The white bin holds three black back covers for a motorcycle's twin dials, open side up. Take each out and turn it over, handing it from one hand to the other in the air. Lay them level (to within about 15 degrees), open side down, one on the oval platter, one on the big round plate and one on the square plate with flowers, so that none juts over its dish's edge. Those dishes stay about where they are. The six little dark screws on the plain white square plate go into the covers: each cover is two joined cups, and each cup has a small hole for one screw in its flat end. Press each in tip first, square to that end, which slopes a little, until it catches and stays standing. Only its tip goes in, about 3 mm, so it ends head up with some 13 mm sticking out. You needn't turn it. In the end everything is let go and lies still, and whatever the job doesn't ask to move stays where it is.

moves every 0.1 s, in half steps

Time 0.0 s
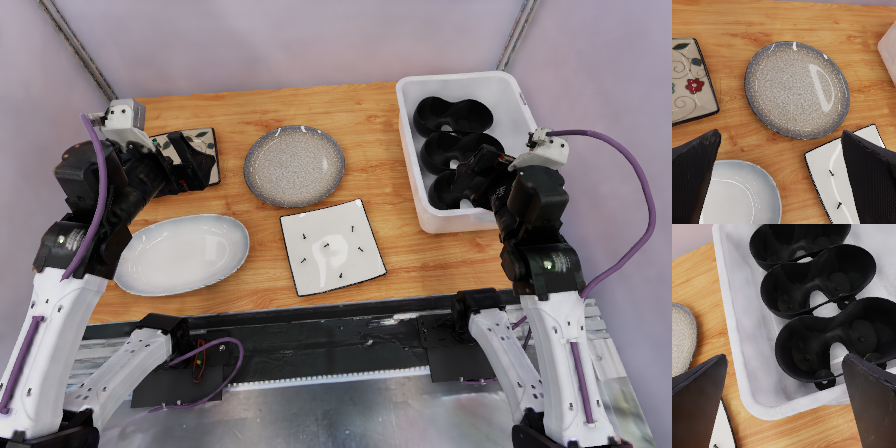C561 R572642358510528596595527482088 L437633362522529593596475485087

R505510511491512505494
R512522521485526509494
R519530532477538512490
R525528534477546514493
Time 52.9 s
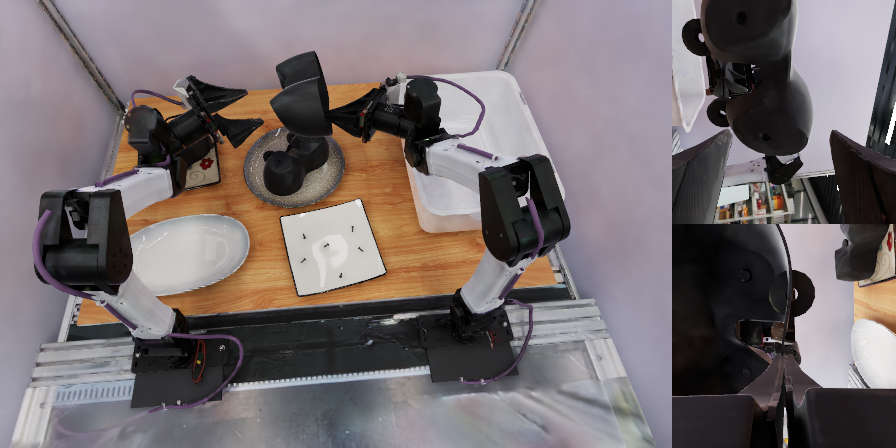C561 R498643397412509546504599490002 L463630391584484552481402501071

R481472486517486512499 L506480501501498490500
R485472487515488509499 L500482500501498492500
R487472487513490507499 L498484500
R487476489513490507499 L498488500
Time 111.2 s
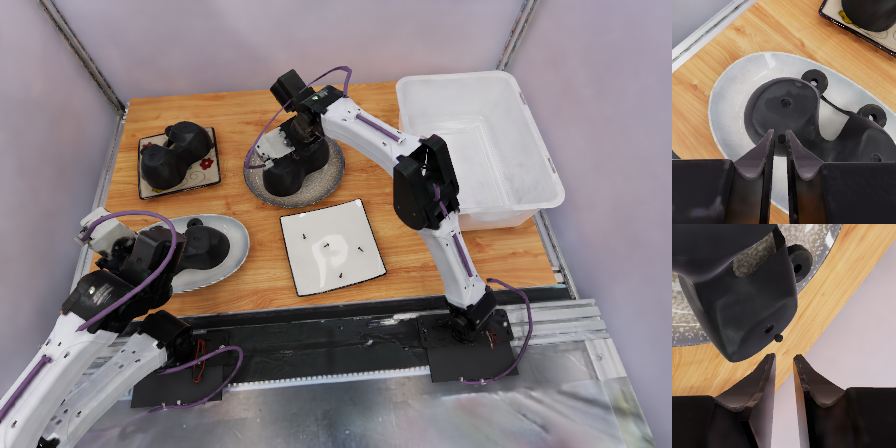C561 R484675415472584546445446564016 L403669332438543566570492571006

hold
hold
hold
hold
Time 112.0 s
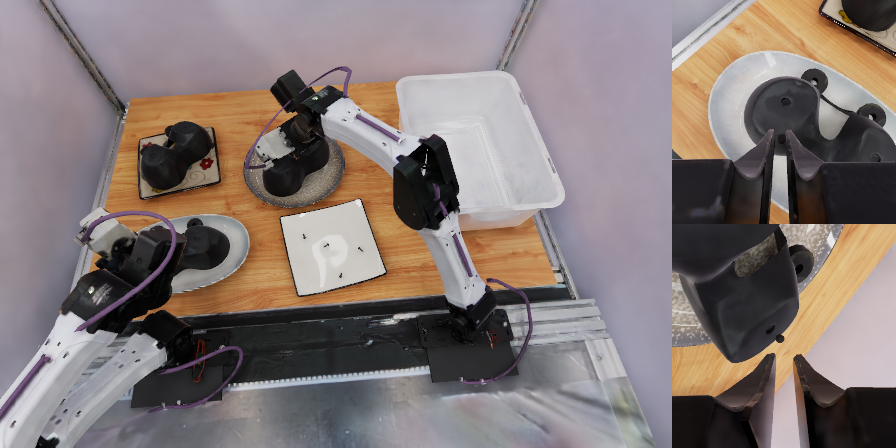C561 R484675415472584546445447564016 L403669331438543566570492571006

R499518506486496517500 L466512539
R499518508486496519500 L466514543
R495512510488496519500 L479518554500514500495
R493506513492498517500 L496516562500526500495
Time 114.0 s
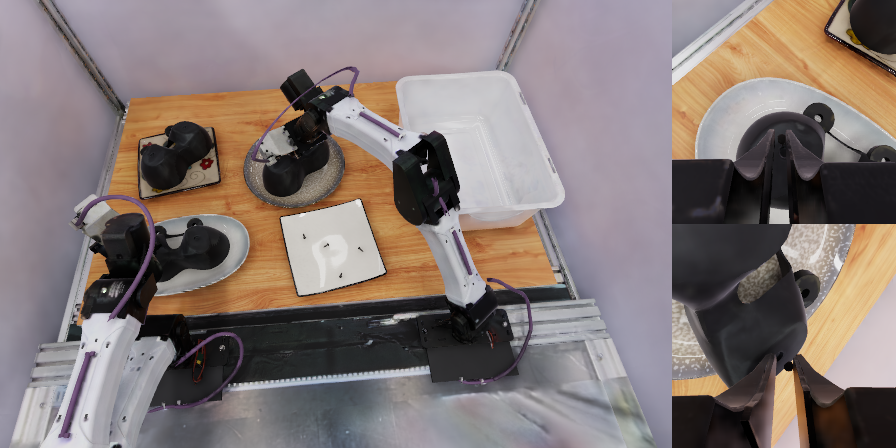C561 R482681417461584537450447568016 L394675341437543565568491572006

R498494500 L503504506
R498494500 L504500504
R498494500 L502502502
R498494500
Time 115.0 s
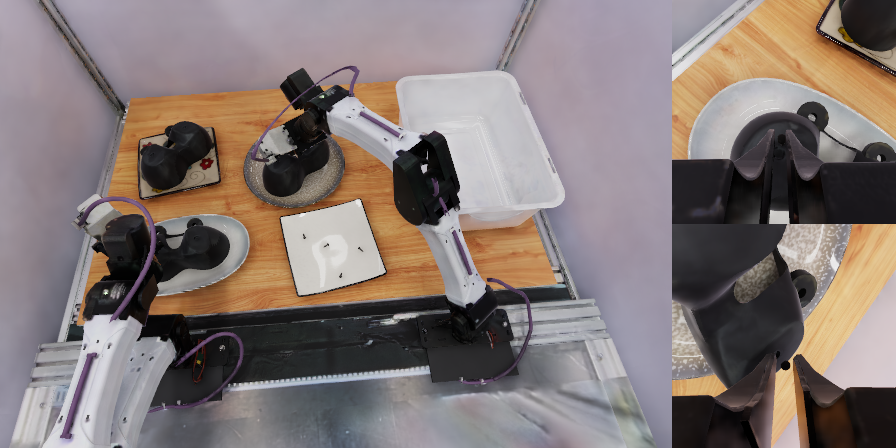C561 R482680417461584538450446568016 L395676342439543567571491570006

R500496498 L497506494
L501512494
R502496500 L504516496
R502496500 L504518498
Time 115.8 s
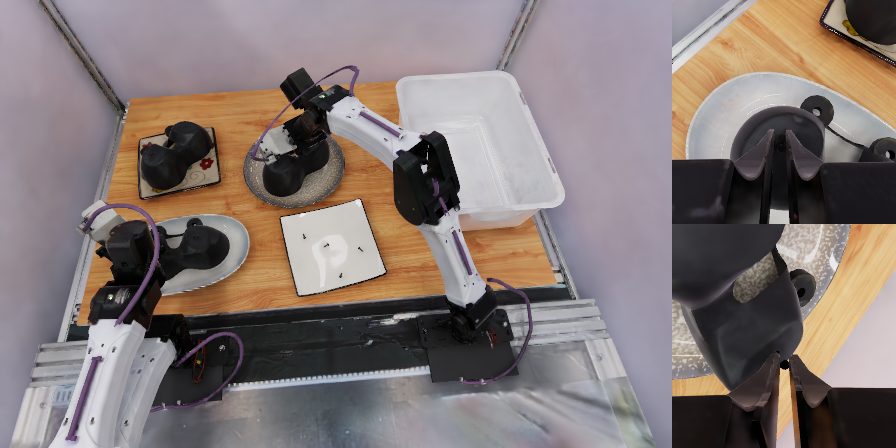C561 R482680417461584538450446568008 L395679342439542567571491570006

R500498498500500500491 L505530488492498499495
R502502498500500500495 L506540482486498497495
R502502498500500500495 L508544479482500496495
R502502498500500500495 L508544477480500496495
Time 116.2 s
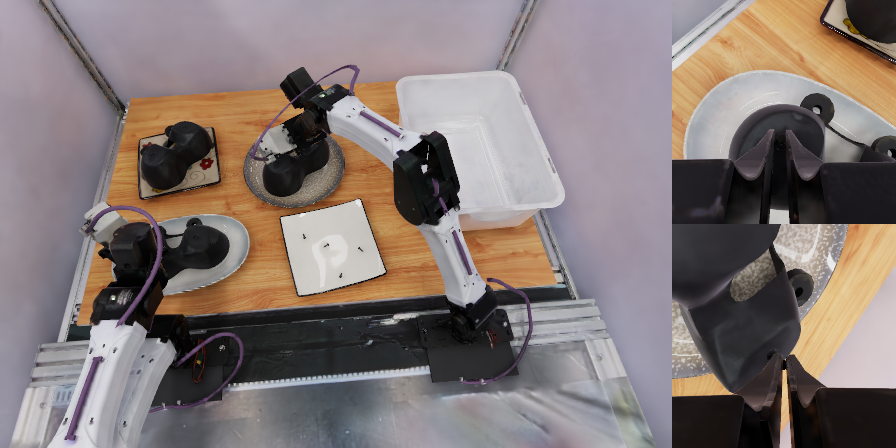C561 R482680417461584538450446568006 L395680342439542567571491570006

L508548475478500496495
R502504498 L509554471474502496495
R502502498 L509560469472502493495
L511564465471502493495
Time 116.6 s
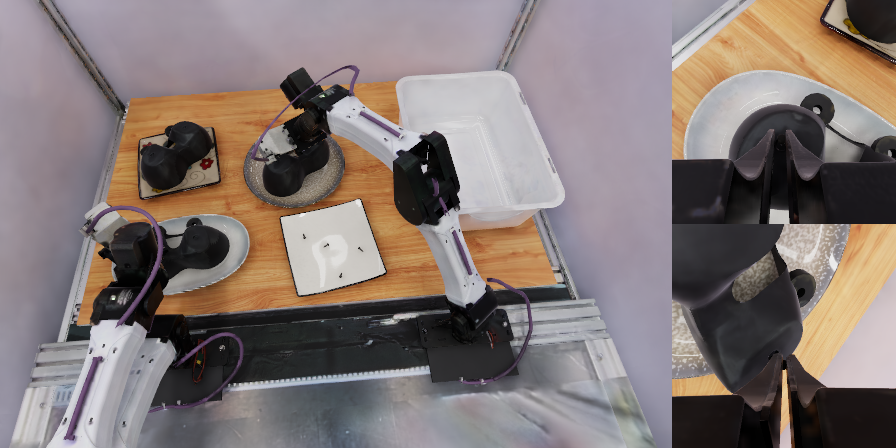C561 R482680417461584538450446568006 L395680341439542567571491570006

L512570463466504495495
L512568463466502495495
L510568463468502495495
L510568463468502495495
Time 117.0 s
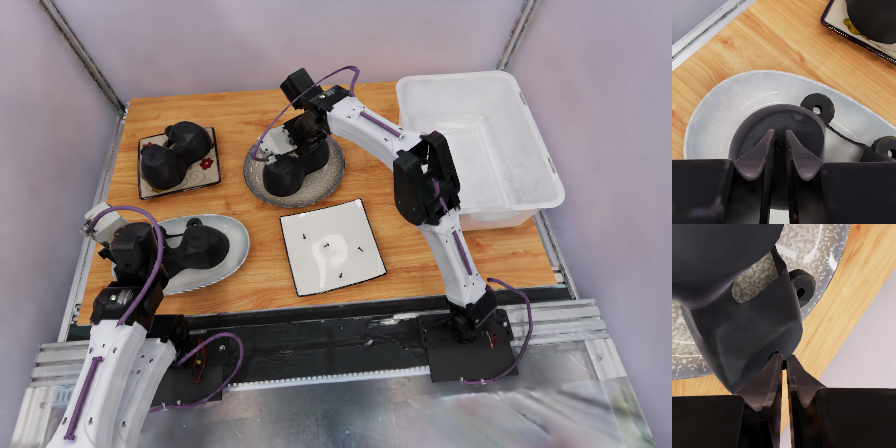C561 R482680417461584538450446568006 L395680341439542567571491570006

L510568463468502495495
L510568463468502495495
L510568463468502495495
L510568463468504495495
L510568463468504495495
L510568463466504495495
L512568463466504495495
R502478500 L506546474478502496514
R506456501 L503526486488500497510
R510450501491504509495 L498506496498498500523
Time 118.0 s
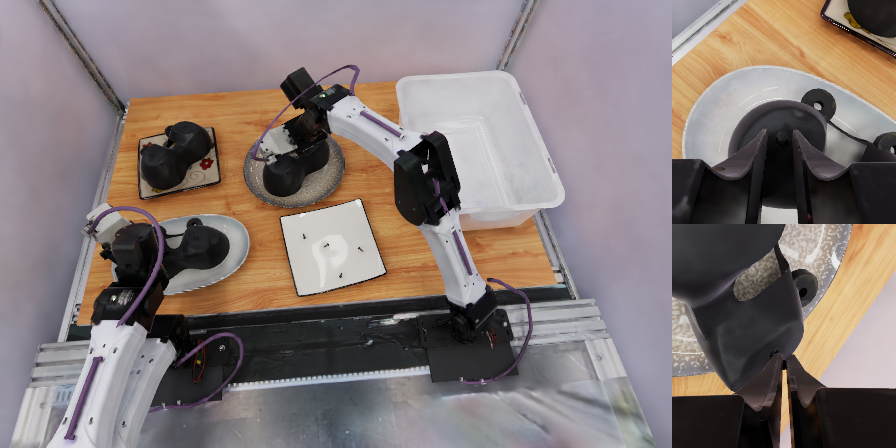C561 R482679416461584537450447568006 L396681341440543567571491570017

R512444503484510519495 L495476510510498501514
R516456505477516530495 L495468514514498501511
R520472502471520535495 L495460516518496502500
R518480498466522539495 L493456513512498501500
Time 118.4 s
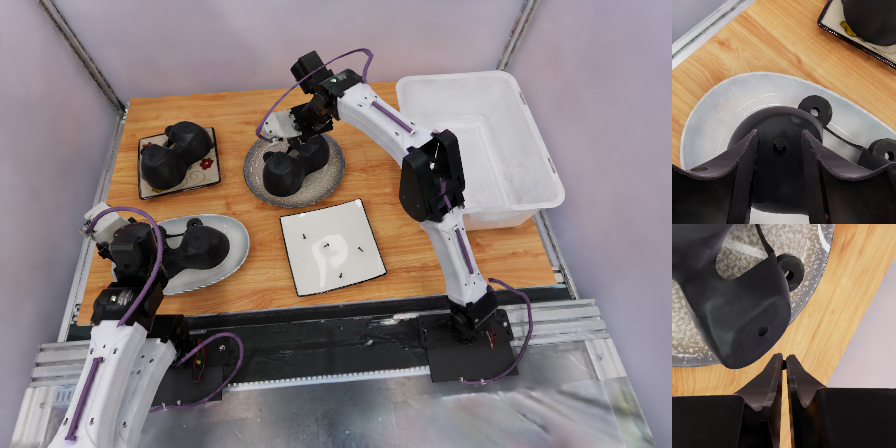C561 R486674418454583532462448577006 L395680342439540568571489570029

R513478495464522541495 L491454509506500501500
R509476493464520543495 L496438504502502502500
R507480491464520543495 L504420498
R507480491464520543495 L522434500491516507500
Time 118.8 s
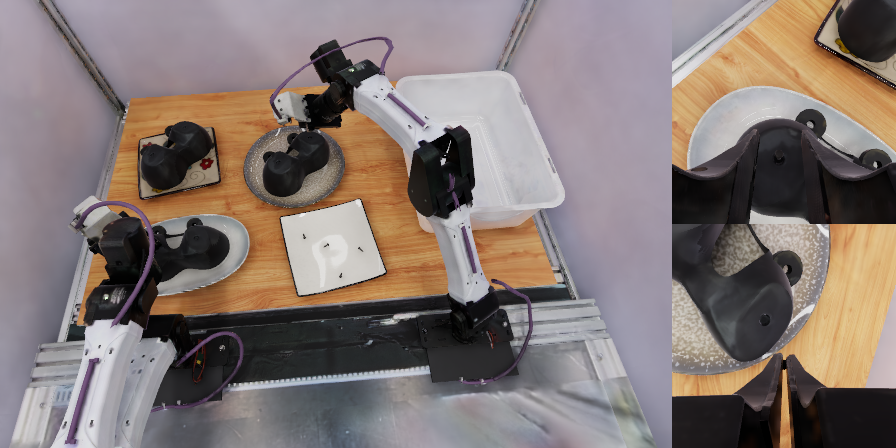C561 R489672418444579526478455587006 L394674343438539569570488570029

R507478493464520545495 L534456499483526510500
R502474498465520547495 L542482500472536517500
R500472502467520547495 L544492500468540519500
R500472502469520547495 L546490502468544521500
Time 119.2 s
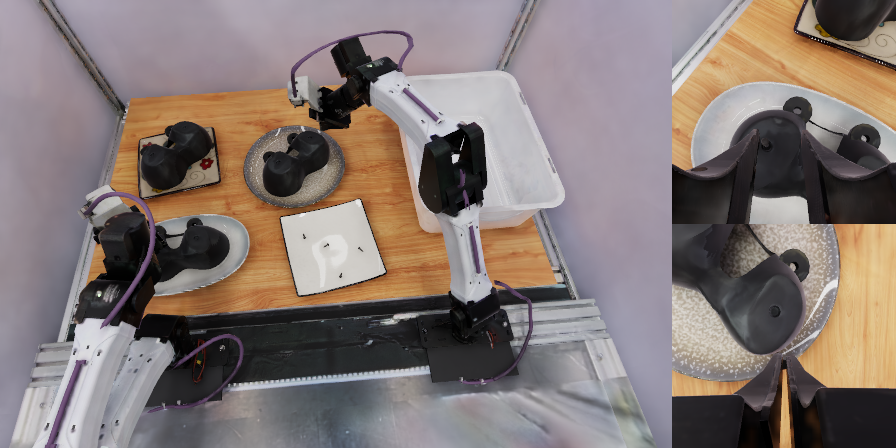C561 R493672417432571520498471596006 L400670343448542574582500558029

R498470504469520547495 L548486507470546521500
R498468504469520549495 L552484507470546521500
R497462508471520550495 L552484507470546521500
R499464508471520550495 L552484507472546521500
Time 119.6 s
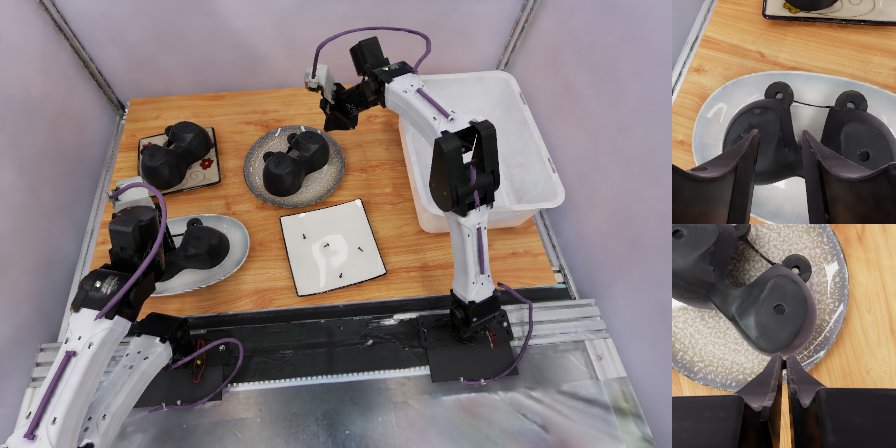C561 R496672417422561518514489598006 L407670344460549578592515537029

R499462508471520550495 L548484507472546521500
R499460510473520550495 L548484507472546521500
R499460510475518548495 L548484507474546520500
R495462512484512539495 L538484504481534514500
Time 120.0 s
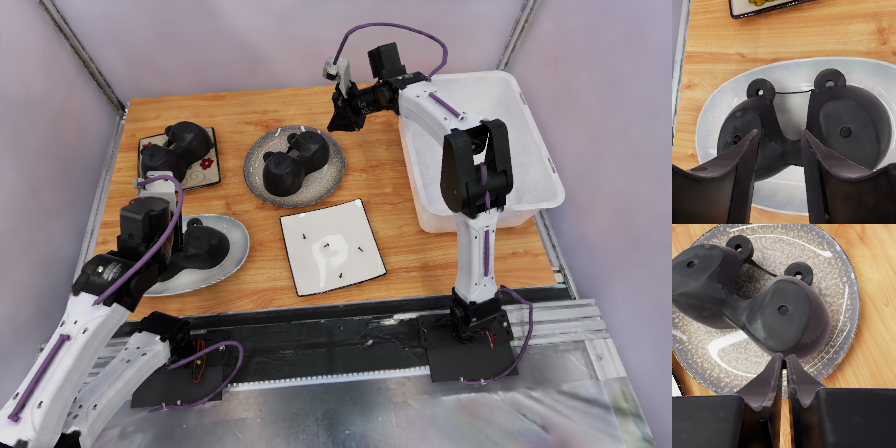C561 R499671416415548519527509596006 L414670345471556577595528514029

R487472513493506528495 L530484501485528511500
R481482512500502520495 L522482500489520509500
R481494508503500514495 L520480502491518507500
R483502506501498510495 L520480504493516505500
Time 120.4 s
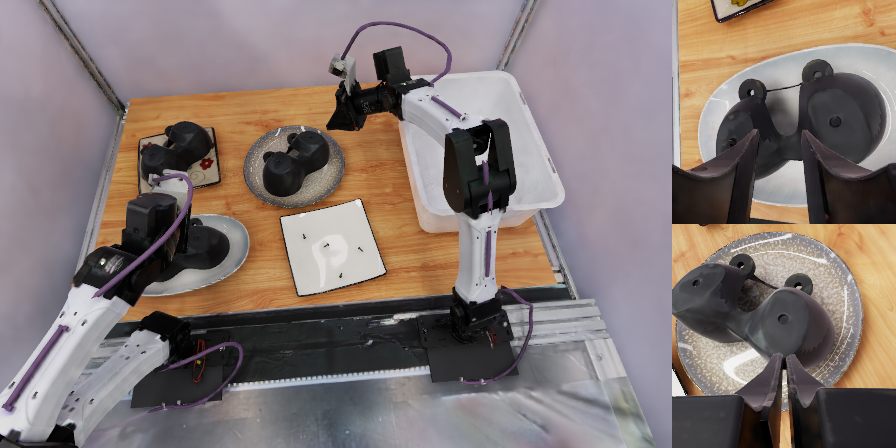C561 R498671417412542521529515594006 L416670345476560576594534503029

R483502506503498510495 L518482504493516505500
R483502508503498508495 L518480504494516503500
R485510507503498508495 L520480504494516503500
R487508507503498506495 L518480504496512502500
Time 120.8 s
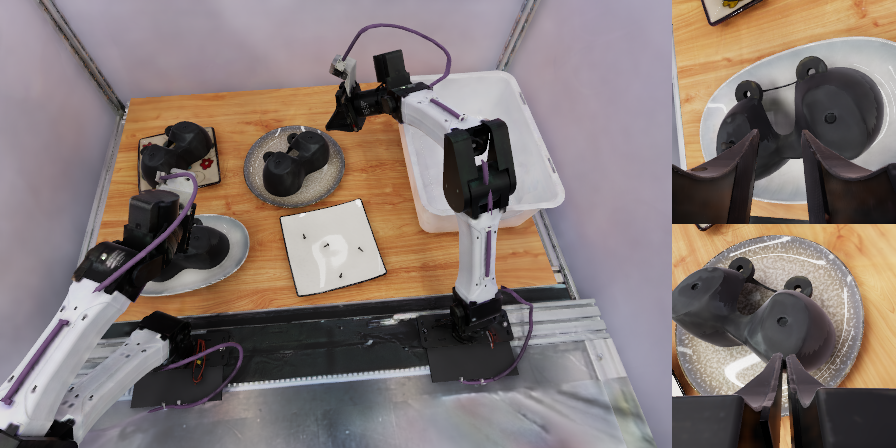C561 R498671417411541521530516594006 L417671346479563575593536497029

R487508505503498506495 L514480501500508502500
R489502507504498504495 L510480501
R489502505504496504495 L508480501
R489500505504496504495 L506480503
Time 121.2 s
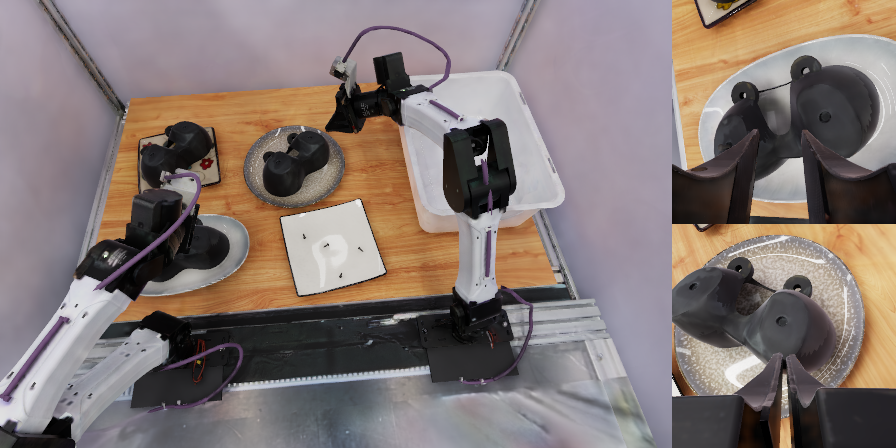C561 R497672417411540522530516594006 L419671346480564575593536493029

R489500505504496504495 L504480502
R489500505 L504482502
R492504503 L500486502
R494506503 L498496500
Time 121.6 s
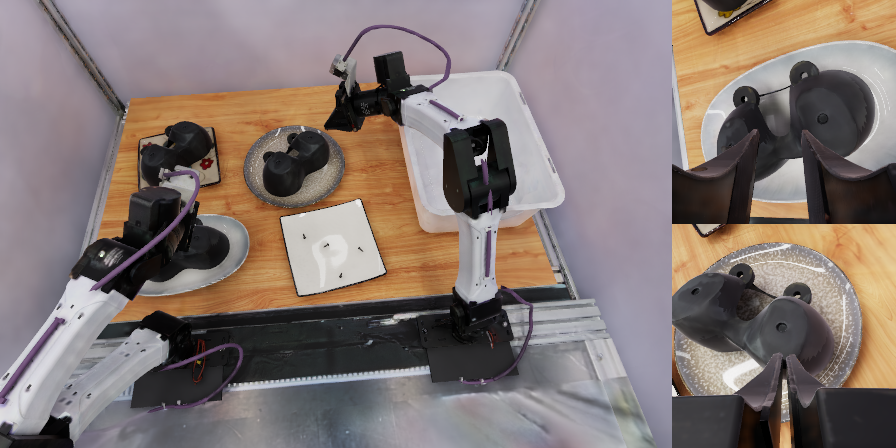C561 R497671418410538522529514595006 L420668346482563576593536493029

R496508502
R496510502
R496508502
R498502502
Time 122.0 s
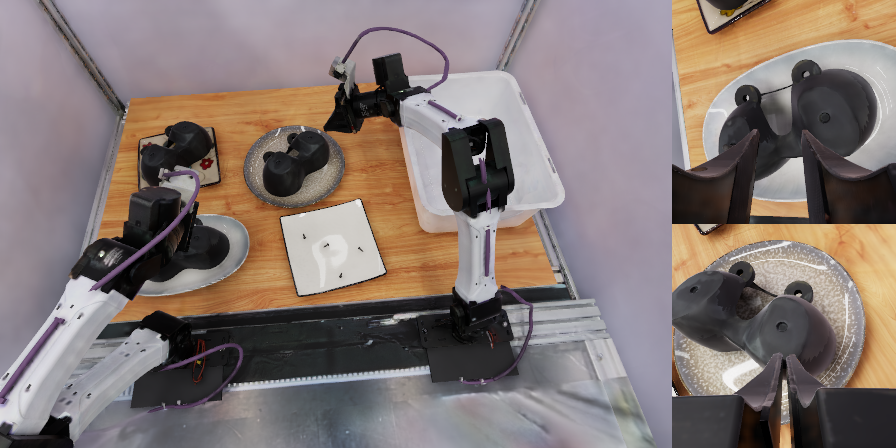C561 R496673418410538521528516595006 L419668346481563576593536493029

R498496502
R500494502
R500492504
R502494502
R502494502
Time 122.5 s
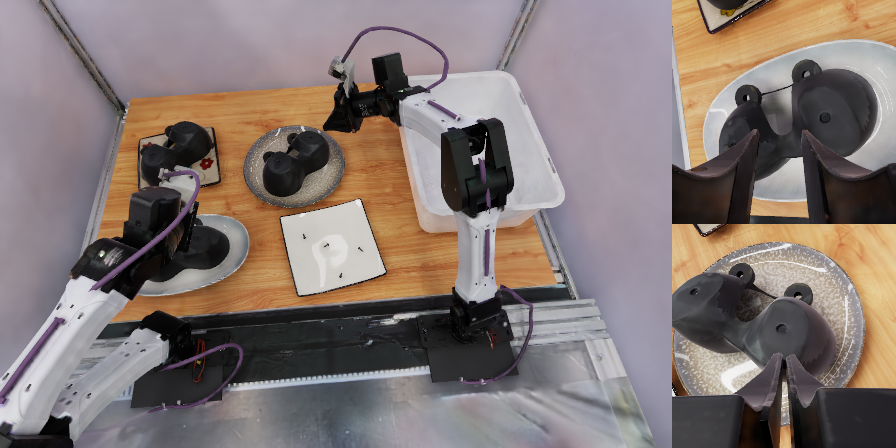C561 R496672418410538521528515595006 L419668346481563576593537493029

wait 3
R482500504 L514500503491514505500
R461500508 L530500505483526510500
R443500513502502500495 L544500506477538514500
R432508514 L554502505472548515500
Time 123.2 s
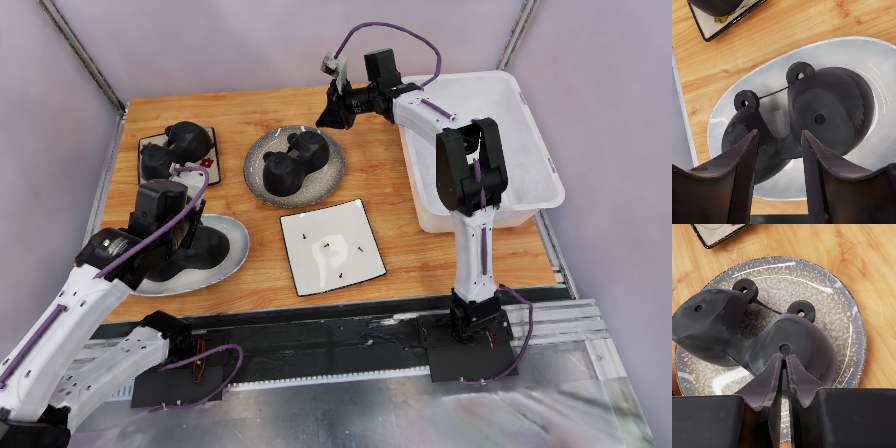C561 R490670419409537520526514595006 L422668348484567573590541482029

R455520512 L554506501472550515500
R479526514500506500495 L552508499472552517500
R499528514500508500495 L555506497474554516500
R507528513502508500495 L557506497472554515500
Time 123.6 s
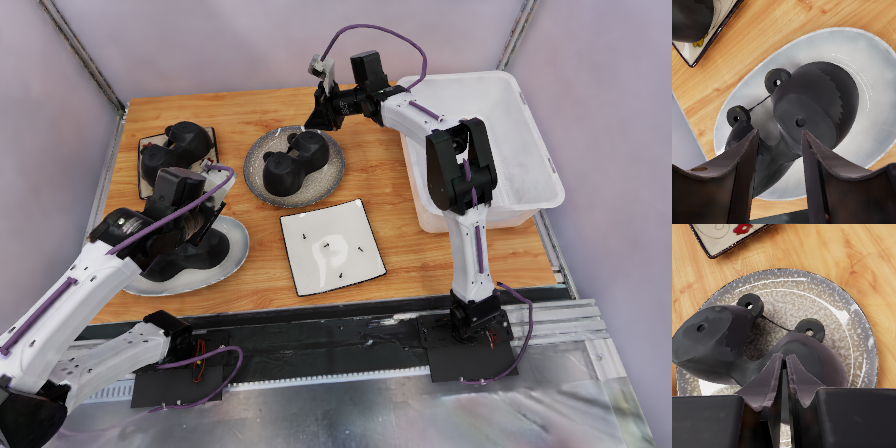C561 R484671419409536519526515596006 L429668349493575566579544458029

R509532509500506498495 L557510497473556513500
R511534507498506496495 L557510497473556513500
R511530507498506496495 L555512495473556511500
R509528507498506496495 L557510493475558512500
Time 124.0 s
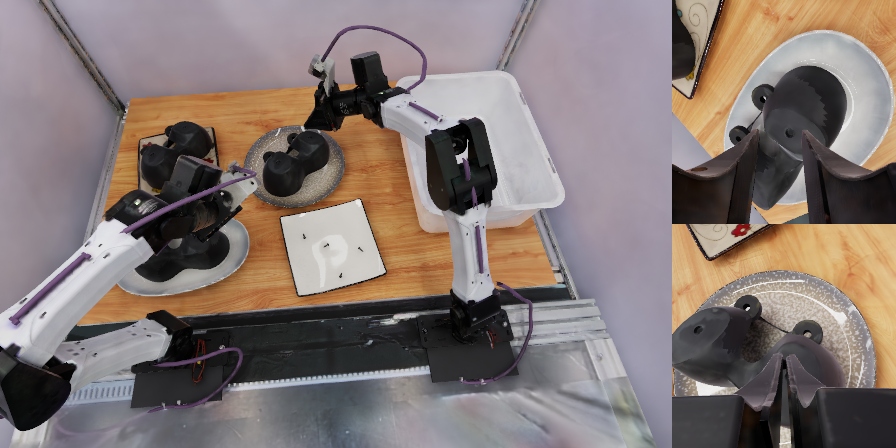C561 R484672419408535520526514596006 L436669351501582558564544436029

R509528507498506496495 L557512493475558510500
R512530505498506496495 L559512494475560510500
R510528505496506496495 L557514493475560508500
R508522503 L559514492475560508500
